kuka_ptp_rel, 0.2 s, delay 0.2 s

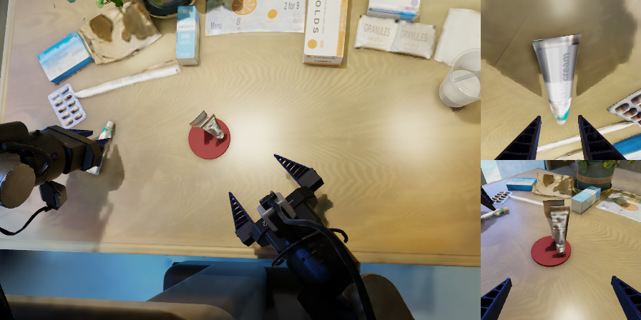R joints 34 -38 24 -113 44 -17 -39, 221 -131 104, 72 60 -35, 65 -76 0, 102. L joints 5 20 -11 -117 19 75 -85, 308 198 37, 31 -13 -94, 37 93 0, 41. Camera 154 -207 846, 13 13 -98, 1 -99 -13

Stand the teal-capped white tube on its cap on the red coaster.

R: GRIP(103.1)
L: PTP_REL {A1 -0.55, A2 -0.08, A3 -0.33, A4 1.48, A5 -0.07, A6 -0.95, A7 -0.04}
L: GRIP(40.3)
